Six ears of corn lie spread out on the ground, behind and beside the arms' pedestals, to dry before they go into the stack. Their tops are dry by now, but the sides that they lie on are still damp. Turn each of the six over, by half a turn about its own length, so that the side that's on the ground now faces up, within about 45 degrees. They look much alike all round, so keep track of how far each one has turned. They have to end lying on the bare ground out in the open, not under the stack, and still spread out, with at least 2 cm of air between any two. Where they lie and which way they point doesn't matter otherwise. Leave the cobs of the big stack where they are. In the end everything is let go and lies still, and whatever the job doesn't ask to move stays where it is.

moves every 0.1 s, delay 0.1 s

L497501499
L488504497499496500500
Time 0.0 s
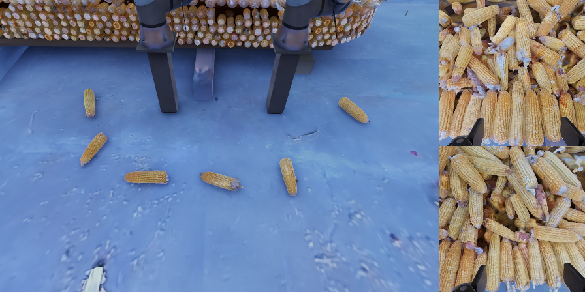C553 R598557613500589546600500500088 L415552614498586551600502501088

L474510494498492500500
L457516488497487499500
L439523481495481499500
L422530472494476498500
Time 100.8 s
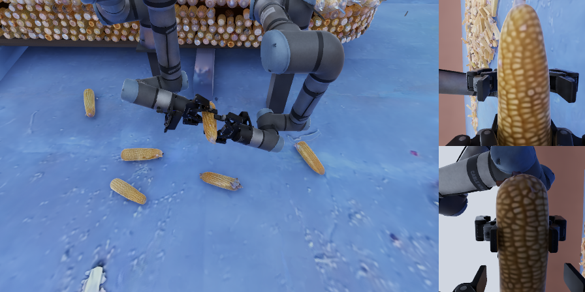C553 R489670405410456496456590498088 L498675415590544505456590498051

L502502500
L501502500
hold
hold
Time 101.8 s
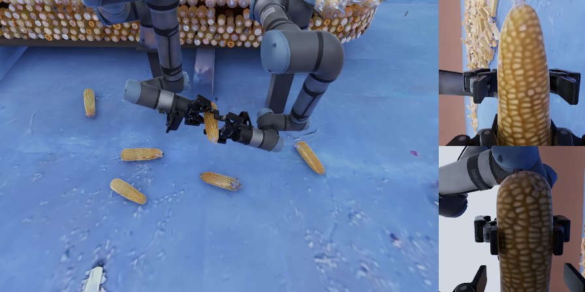C553 R489670405410456496456590498088 L499676416590544505456590498051

R500500500500500500460
hold
R500500500500500500460
R500500500500500500460
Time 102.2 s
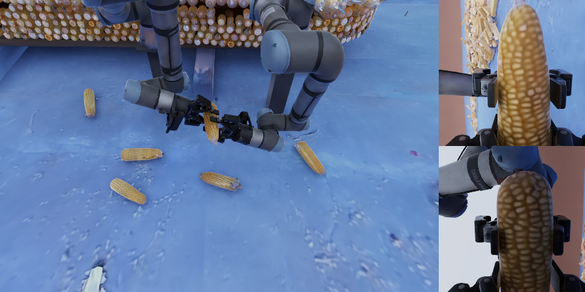C553 R489670405410456496456590498053 L499676416590544505456590498051

R500500500500500500460
R500500500500500500460
R500500500500500500460 L500499500500500500537
L500499500500500500537
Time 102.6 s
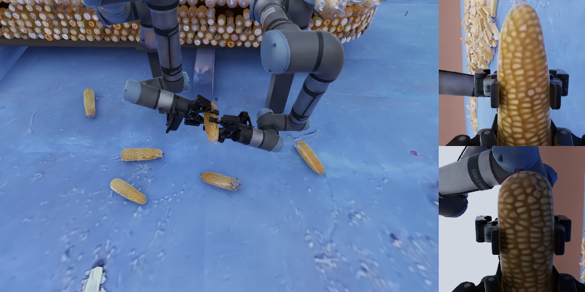C553 R489670405410456496456590498049 L499676416590544505456590498051

L500499500500500500537
L500499500500500500537
L500499500500500500536
L500500500500500500518
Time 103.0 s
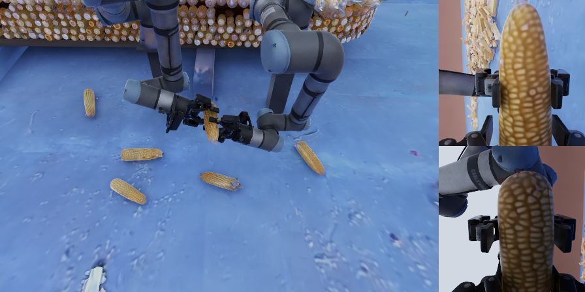C553 R489670405410456496456590498049 L499676416590544505456590498077

hold
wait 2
L495498499
L483493497
L468485496
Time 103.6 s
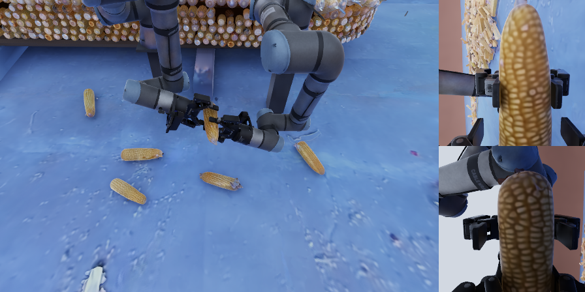C553 R489670405410456496456590498049 L499675416590544505456590498088

L455478497
L449474498
L455476500
L467483501
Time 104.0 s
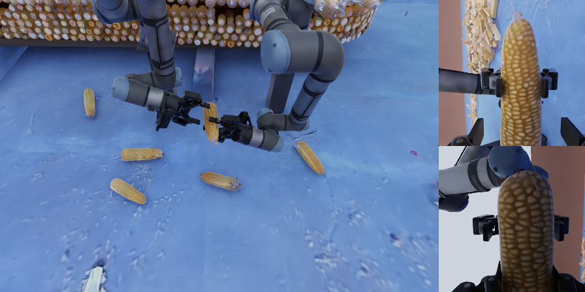C553 R489670405410456496456590498049 L490671415590544505456590498088

L480489502
L489494501
L495497501
L498498500
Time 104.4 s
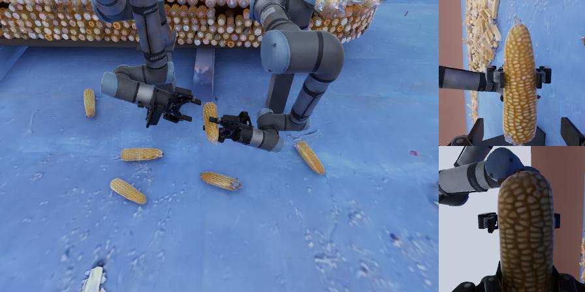C553 R489670405410456496456590498049 L483668415590544505456590498088

hold
hold
hold
hold
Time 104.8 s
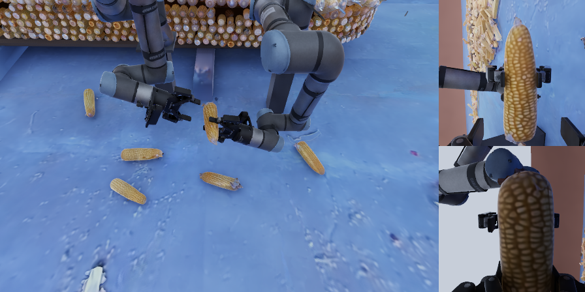C553 R489670405410456496456590498049 L483667415590544505456590498088

hold
R499502501500500499490
R495505502498499497490
R490511505496499494490
R484519508494499490490
R477526512491500485490
R472535516488500481490
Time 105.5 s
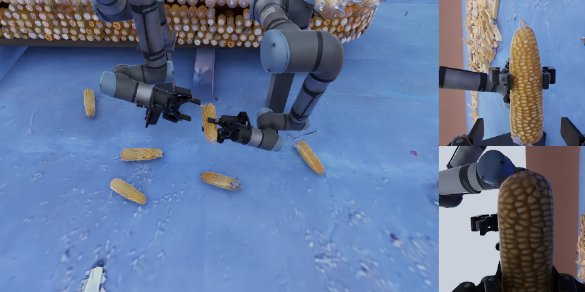C553 R487673405408460496460592495049 L483667415590544505456590498088

R468544519484501476490
R467552523481502473490
R468560526478504470490
R471567528475505467490
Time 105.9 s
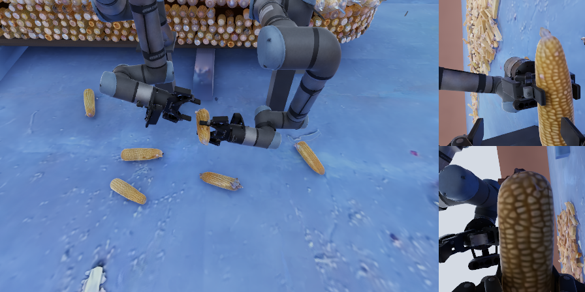C553 R480683410403478500478596485049 L483667415590544505456590498088

R475573530472507465490
R482578531470509463490
R490581531468512461490
R500583532467515460490
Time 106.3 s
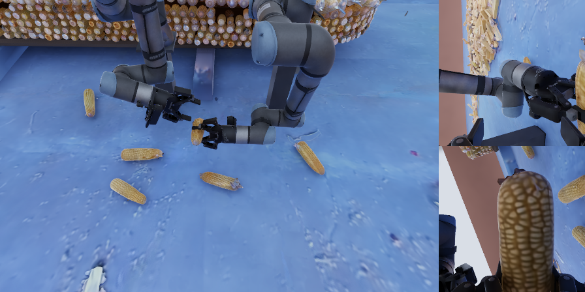C553 R473700417401507507505593464049 L483667415590544505456590498088

R510583531466518459490
R520581529466521459490
R530577526466523459490
R539571523467526460490
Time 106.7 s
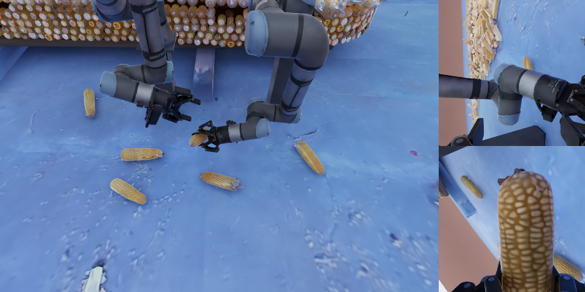C553 R474721424411543513527574438049 L483667415590544505456590498088

R547564519468528460490
R554557514470529461490
R559548510472530461490
R563540506474530463490
